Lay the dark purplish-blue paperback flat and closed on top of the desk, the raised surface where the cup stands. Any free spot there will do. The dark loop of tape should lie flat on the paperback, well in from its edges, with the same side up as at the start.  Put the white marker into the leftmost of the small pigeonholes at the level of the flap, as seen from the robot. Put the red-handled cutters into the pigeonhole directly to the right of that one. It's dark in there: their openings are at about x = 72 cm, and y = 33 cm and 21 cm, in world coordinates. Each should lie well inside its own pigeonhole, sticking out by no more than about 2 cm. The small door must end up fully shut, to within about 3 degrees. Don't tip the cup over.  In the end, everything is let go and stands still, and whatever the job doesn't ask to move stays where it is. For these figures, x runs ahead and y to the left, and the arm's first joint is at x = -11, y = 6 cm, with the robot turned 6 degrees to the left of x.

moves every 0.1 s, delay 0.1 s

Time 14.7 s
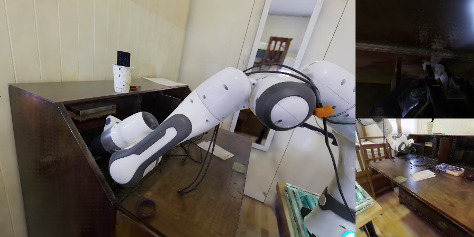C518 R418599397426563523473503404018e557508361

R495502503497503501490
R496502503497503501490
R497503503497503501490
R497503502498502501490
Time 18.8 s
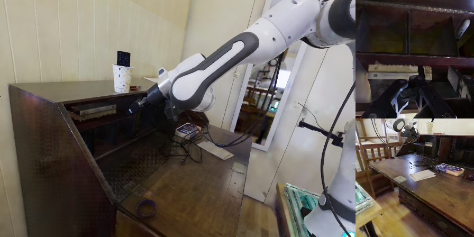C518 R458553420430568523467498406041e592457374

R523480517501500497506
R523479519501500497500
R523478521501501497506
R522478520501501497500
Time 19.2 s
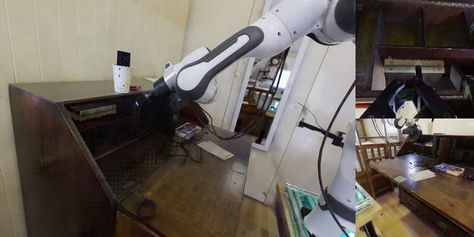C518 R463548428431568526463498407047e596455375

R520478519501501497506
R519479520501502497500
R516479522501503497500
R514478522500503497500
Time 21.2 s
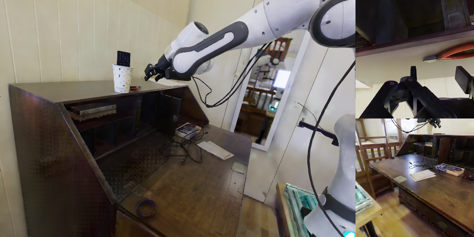C518 R466526474448567553428498431060e588459372

R489495511502505498500
R490495510502505498500
R491495510502504498500
R491496509501504498500
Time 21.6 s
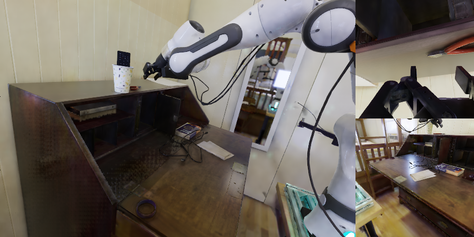C518 R464525478450567555424498435060e585462372

R492496509501504498500
R492496509501504498500
R493497506502503498500
R494497503502502498500
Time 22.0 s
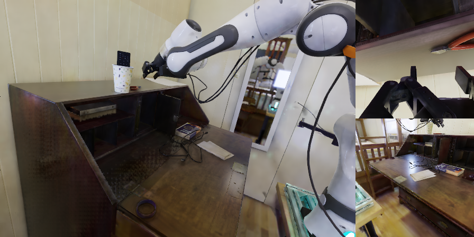C518 R463524480452567557422498437060e583464373

R495498501
R496498499
R496498499
R497498499
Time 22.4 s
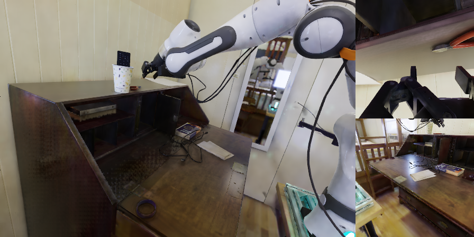C518 R463524481453566558422498438060e582465373

R497498499
R498499499
hold
hold
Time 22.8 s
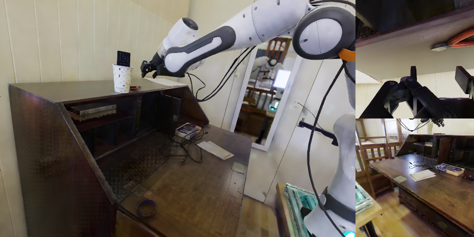C518 R462523481454567559421500438060e581465372

hold
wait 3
R493506503499502500500
R485512506499504500500
R477517510500505500500
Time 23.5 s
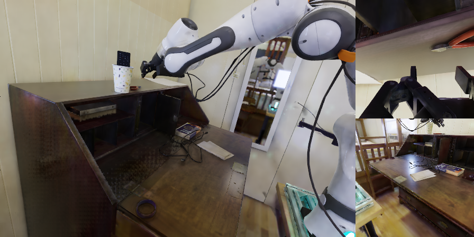C518 R461524481455567559421500439060e580467373

R472520513501506500500
R469522515501506501500
R469521516501506501500
R476514514500504502500
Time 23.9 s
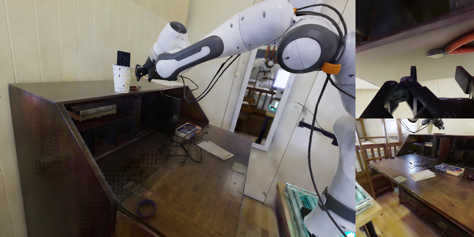C518 R455530483460568562417502444060e574474374

R479513513500503502500
R482512512499503502500
R486509510499502502500
R489509507
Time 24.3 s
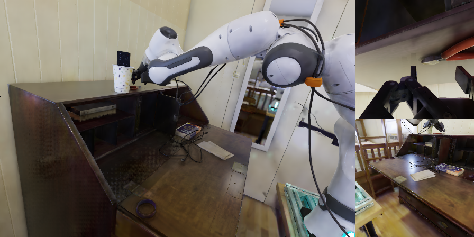C518 R450535485462567564415503447060e569482376

R493509505
R496508504
R497507504
R497505504498500503500
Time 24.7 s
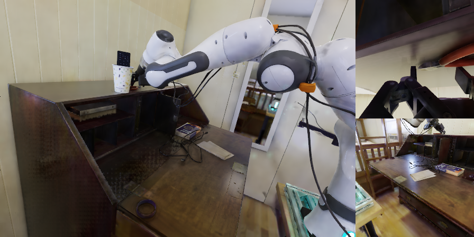C518 R448538486463567564415503448060e568485377

R497503504498500503500
R497502504499500503500
R498501503
R498501503
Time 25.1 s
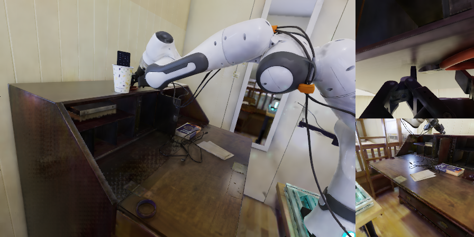C518 R448539486463567564415503448060e568486377

R497501503
R497500503499500503460
R497500503499499502460
R498500502500499501460
R499501502500499500460
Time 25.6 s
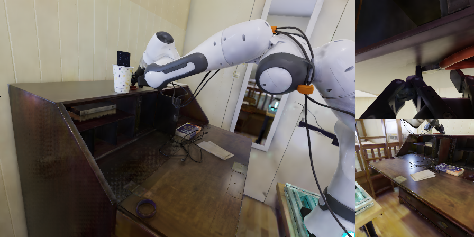C518 R448538486462567564414500449041e567486377

R500501501500499500464
R500502500500499499474
R500502499500499499481
R500502499500499499481
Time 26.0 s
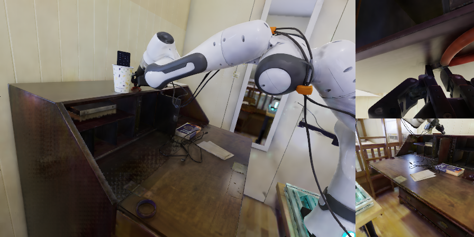C518 R448538487462567564414500448019e567487377

R500502499500499499481
R500502499
R501502499
R501502499
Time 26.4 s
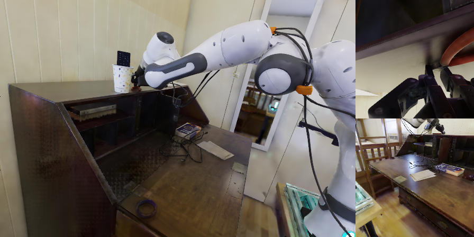C518 R448538487461567564415501448019e567487378

R501502499
R501502500499493500490
R500502501499486500490
R502501502499481500490
R505501501498479500490
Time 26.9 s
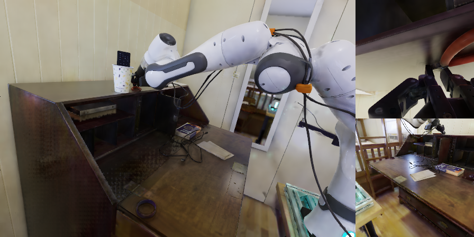C518 R446538488456566561420501440018e568486380

R508501499498478499490
R508501496498477499490
R508500493498477499490
R507500492498476499490
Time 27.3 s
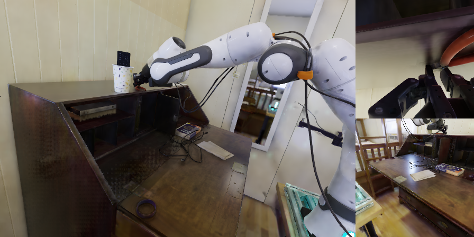C518 R446538491443566549435500424018e574484390

R506500491499476498490
R505500490499476498490
R504500489499483498490
R502500488499490498490
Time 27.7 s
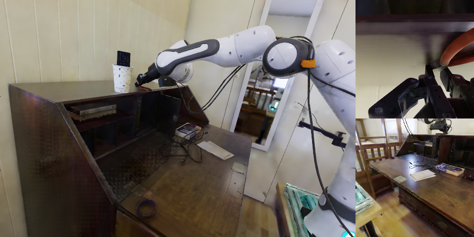C518 R447538492433565534455500411018e580483399

R500500487499495498490
R497500485499497498490
R497500485499498498490
R498500486499498498490
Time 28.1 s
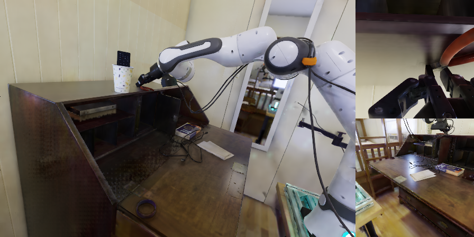C518 R448538492431566531459500409018e582483401

R499500488
R500500490
R501500492
R502500494
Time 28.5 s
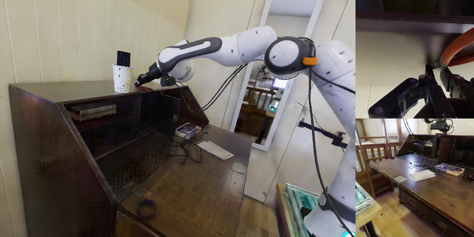C518 R447538490431566530461500408018e582483401

R504500497
R504500500
R504500501
R503500502
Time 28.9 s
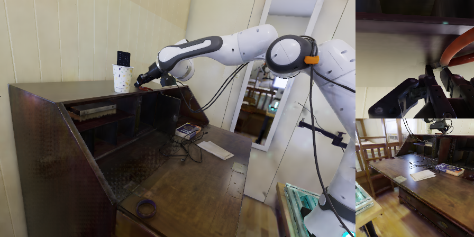C518 R447538488432567529461500408018e582482400

R501500502
hold
hold
hold
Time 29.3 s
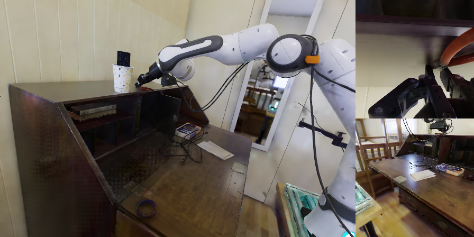C518 R448538489432567529461500408018e582481400

R499500501500501500514
hold
hold
R499499501499500501493
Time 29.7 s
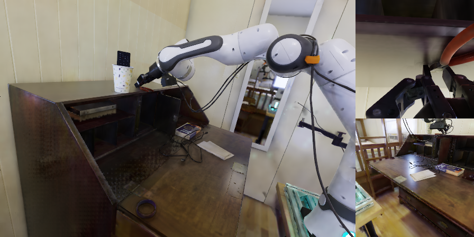C518 R448538489432567529461501408029e582481400

R499499500499500501487
R499499500500500501489
hold
hold
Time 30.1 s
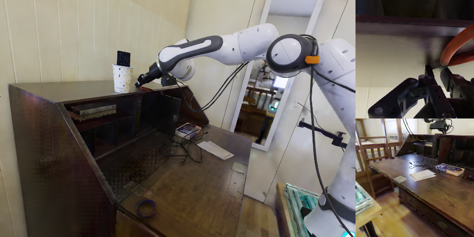C518 R448538489432567529461500408019e582481400

hold
hold
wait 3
R500499501500500500519
R501499500500500500519
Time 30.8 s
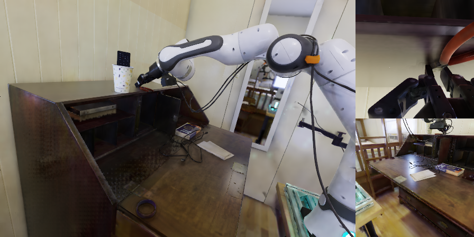C518 R448538489432567529461500408020e582481400

R502497498500500500536
R504495495500500500526
R508492491500501500536
R512490487500503500525
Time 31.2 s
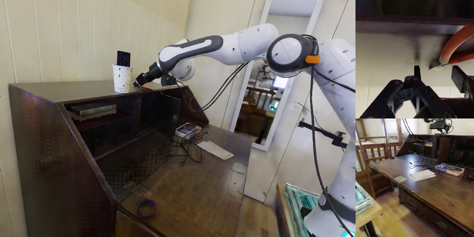C518 R448537489432567529460500408055e583480399

R518492481500510500516
R523495475500517500506
R526499471501523499500
R529500469501525499500
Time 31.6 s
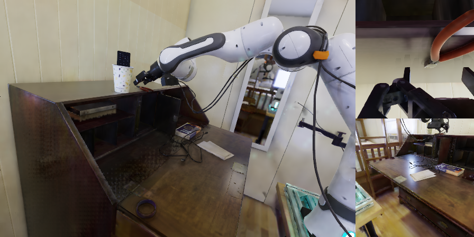C518 R450536485434565536451499413076e583475393

R531499470502526500500
R533498472501526500500
R532500476501520500500
R529501478501513500500
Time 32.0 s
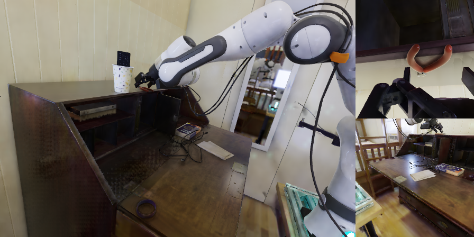C518 R456537476445565553430500428076e579469376

R522502487501507500500
R516502494501503500500
R511502498
R507501498
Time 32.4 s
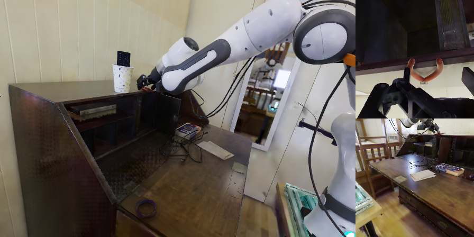C518 R461538472449564557425499434076e578468367

R504499497
R502496497
R501496497
R501496497
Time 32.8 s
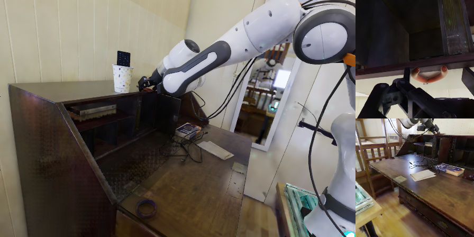C518 R463540473450564558424499435076e578467367

R501496497
R501496497
R501496497501500499460
R501496497501500499460
R500497498500500499460
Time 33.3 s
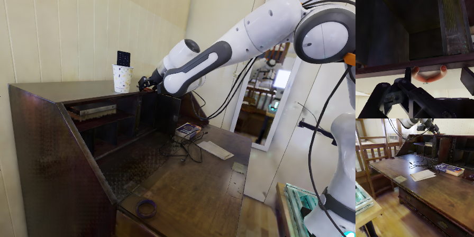C518 R463539472450564558424500434068e578467367

R500499498500500500460
R500500500500500500460
R500500500500500500460
R500500500500500500460
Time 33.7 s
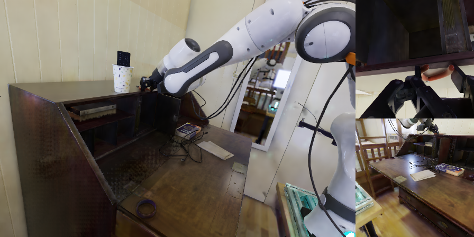C518 R463539472450564558425500434049e579467367

R500500500500500500460
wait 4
R503492497
R505483495
R507474492
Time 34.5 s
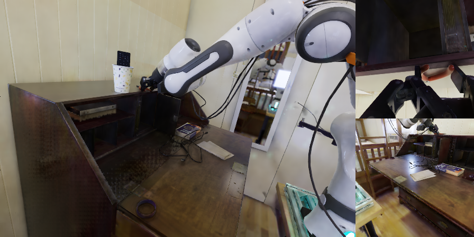C518 R463538472450564558425500434049e579466366

R508469490
R507477491
R505487494
R503495497
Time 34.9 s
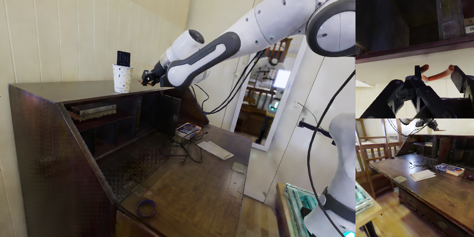C518 R465531470449563558425500434049e582463364

hold
hold
R499497500
R498497500
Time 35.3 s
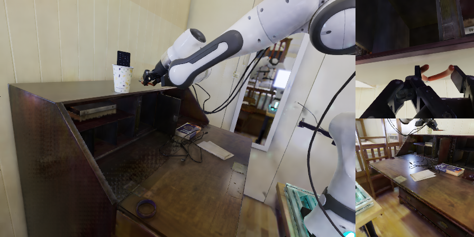C518 R466530469450564558425500434049e583462363

R498497500
R498498500
R498498500
R499498501
R499499501
R499499501
R498499501
R498499501
R508499490500498499490
R519499479499496499490
R529500468498494499490
R528502469498494499490
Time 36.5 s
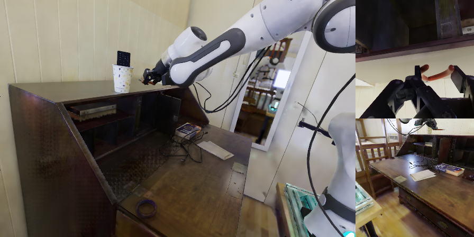C518 R467529467450564558425501434049e585460362

R530502467498493500490
R531502467499492500490
R532505465499491500490
R531507463499490500490
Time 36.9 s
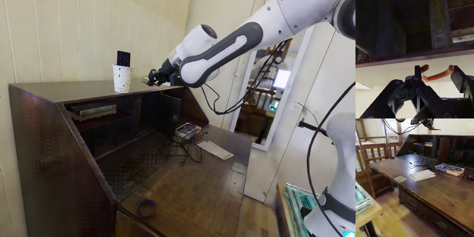C518 R474529459448566554428501431049e593454360

R527513461499490500490
R523516460499490500490
R517521461499490500490
R511524464499490500490
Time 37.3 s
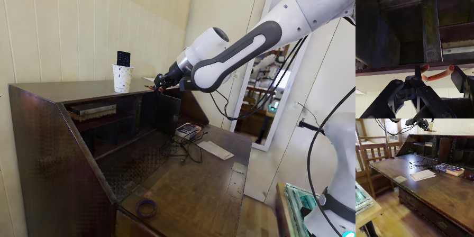C518 R480533449446568550433501426049e600450358

R505526469500491500490
R500527472501492501490
R496530474501492501490
R493534476501492501490
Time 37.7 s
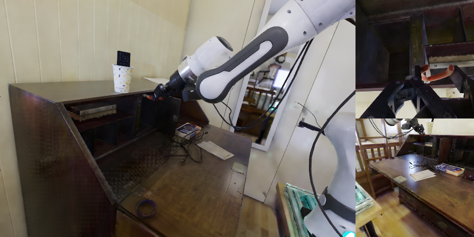C518 R481541439444570544438500421049e601449358

R492537478501493501490
R494529487502495501490
R493530487502495501490
R491533486502494500490
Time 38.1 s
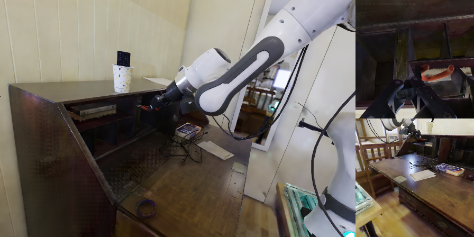C518 R478551431441571539443499418049e598451360

R489538483502493500490
R492531488503495501490
R492530489503495501490
R491530489502495501490
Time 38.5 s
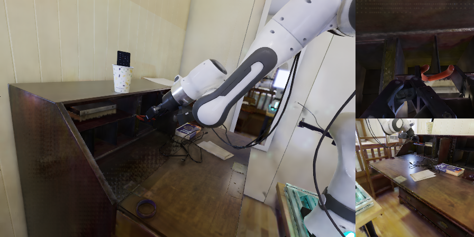C518 R476561425440572536448500415049e593454362

R490532487501495501490
R488533487501495501490
R485533488501496502490
R482534488502496502490
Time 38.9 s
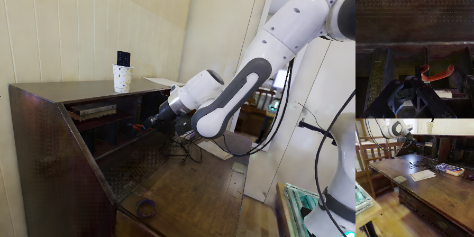C518 R474570419440573533452500412049e588458362

R479534490502497503490
R476535492502498503490
R472534495501500504490
R469533497501501505490
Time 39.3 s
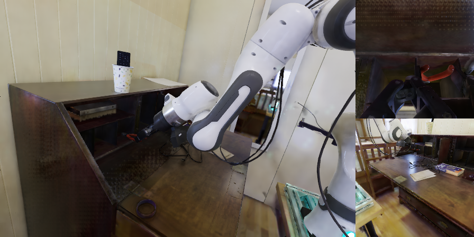C518 R470579414439573531456501410049e582463362

R466530501502503506490
R463529503502504507490
R461528504503505507490
R460527505503505507490
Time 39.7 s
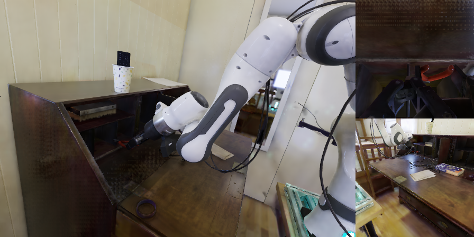C518 R462587412438572531456501410049e574472360

R459525509503505507490
R458523513504505507490
R458520519504505507490
R459518522504504506490
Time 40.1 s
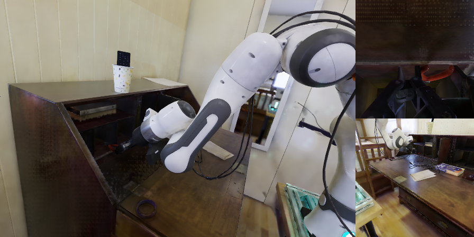C518 R452593412436569534453500412049e567482357

R460517525503503505490
R460515526502503505490
R463513527501503504490
R466513527501503504490
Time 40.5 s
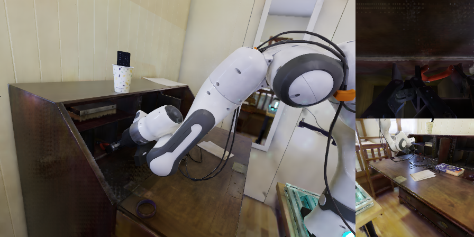C518 R441595416434566537452501412049e562492358

R469512525501502503490
R471512522500502503490
R479513517500502503490
R486514512500502503490
